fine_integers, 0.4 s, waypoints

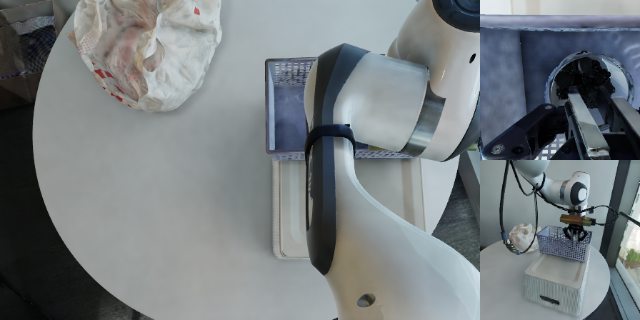R 661 -208 221, -2 -1 -100, 4 100 -1, 25. Camera 447 -10 933, 19 6 -98, -2 -100 -7
66063,-20827,22084,-581,-31261,134,2539

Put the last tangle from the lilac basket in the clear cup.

65753,-20710,22509,-533,-31330,78,2562
